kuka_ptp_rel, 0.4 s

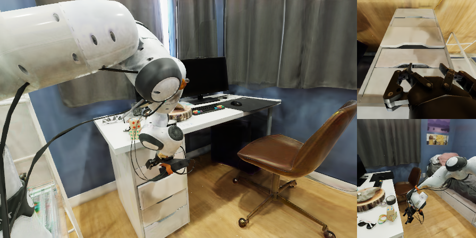R joints -10 76 41 -102 46 178 -131, 519 367 -146, 5 66 -75, -100 8 0, 83. Camera 126 -392 357, 57 77 -28, 79 -61 -7

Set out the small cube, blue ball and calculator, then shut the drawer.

END
